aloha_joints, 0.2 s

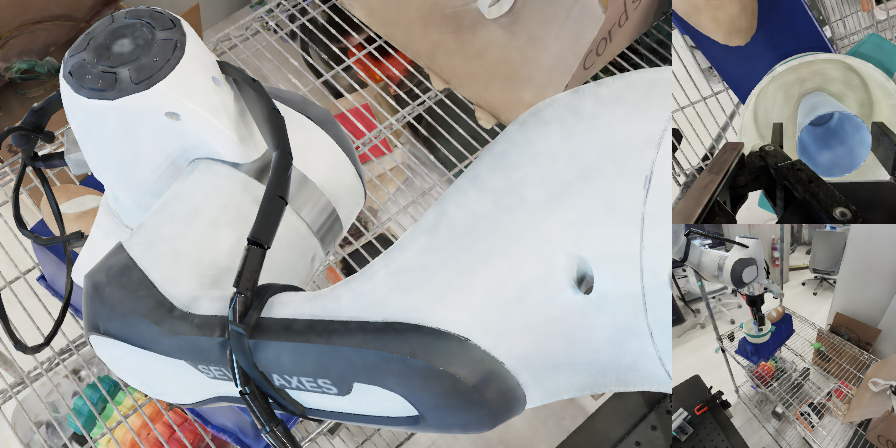R joints 29 33 -7 -98 4 130 -141, 625 254 197, 0 -1 -100, -33 -94 1, 67. Camera 337 332 855, 38 -28 -88, -60 -80 0
[0.501, 0.572, -0.129, -1.706, 0.068, 2.268, -2.454, 0.75]

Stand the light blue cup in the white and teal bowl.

[0.503, 0.567, -0.129, -1.713, 0.075, 2.274, -2.447, 0.93]
